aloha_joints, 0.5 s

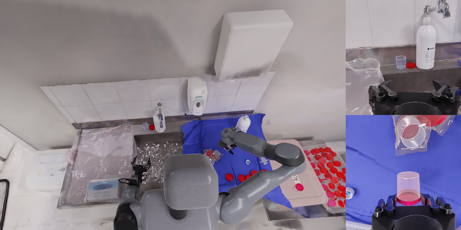R joints 66 30 -125 107 -7 -15 -58, 464 -424 422, 23 -30 -93, 84 55 3, 52. L joints 99 -74 -34 -130 -11 18 3, 407 210 453, 94 -16 -29, -17 -99 0, 89. Camera -118 7 1710, 56 -2 -83, -7 -100 -2
[1.730, -1.283, -0.594, -2.262, -0.197, 0.313, 0.044, 1.00, 1.150, 0.520, -2.185, 1.866, -0.121, -0.260, -1.005, 0.58]

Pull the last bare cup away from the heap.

[1.730, -1.283, -0.594, -2.262, -0.197, 0.313, 0.044, 1.00, 1.008, 0.547, -2.090, 1.691, 0.118, -0.372, -1.029, 0.55]
